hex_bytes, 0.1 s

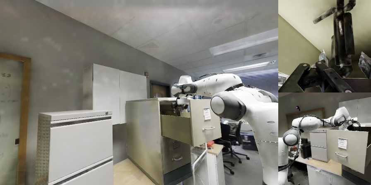R 356 92 1040, -3 83 55, -100 -4 2, 62. Camera 729, 0 -10 100, 100 3 0

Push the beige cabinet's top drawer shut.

8007927177D47FB8044BB
